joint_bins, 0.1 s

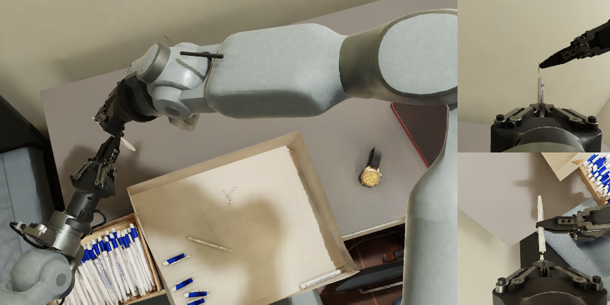R joints 50 70 -103 92 -58 21 -4, 541 98 272, 28 51 -81, -80 59 9, 3. L joints 24 -35 54 -94 -85 -30 8, 518 79 213, 76 -65 -4, -55 -67 50, 9. Camera 152 -24 1248, 25 -8 -96, -32 -95 0

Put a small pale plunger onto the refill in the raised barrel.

128 128 128 129 128 128 127 0 128 128 128 128 128 128 128 0
